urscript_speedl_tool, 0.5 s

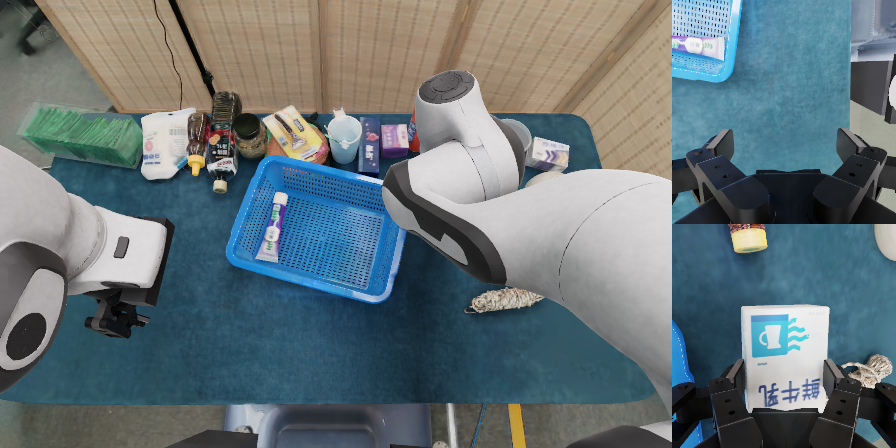R 230 696 308, 28 95 -11, 92 -30 -24, 60. L -263 529 117, -1 100 0, -7 0 -100, 85. Camera 843, 0 93 37, 100 0 0

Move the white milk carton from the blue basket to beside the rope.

speedl(in_tool([0.027, 0.080, 0.088, 0.00, -0.01, -0.01]), a=5) # right
rq_move(120) # right
speedl(in_tool([0.000, 0.000, 0.000, 0.00, 0.00, 0.00]), a=5) # left
rq_move(0) # left
